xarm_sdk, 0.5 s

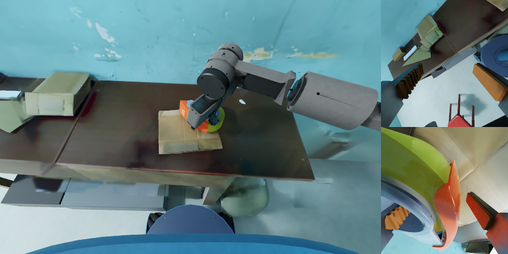R 493 -39 50, 13 14 -98, -71 70 0, 68. L 269 487 389, 46 2 -89, -56 -77 -31, 68. Base. Head 0 57. Camera 149 0 545, 54 0 -84, -1 -100 0
right.set_servo_cartesian([493.5, -39.3, 49.8, 179.7, 11.4, -134.5])
right.set_gripper_position(850)
left.set_servo_cartesian([268.6, 487.1, 389.3, -160.6, -20.0, -43.2])
left.set_gripper_position(850)
base.move(0.0, 0.0, 0.0)
head.move(-0.1, 57.2)

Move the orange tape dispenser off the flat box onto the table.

right.set_servo_cartesian([493.3, -39.3, 45.0, 179.7, 11.4, -134.5])
right.set_gripper_position(774)
left.set_servo_cartesian([268.5, 487.1, 389.3, -160.6, -20.1, -43.2])
base.move(-0.2, 0.2, 0.0)
head.move(0.0, 57.2)
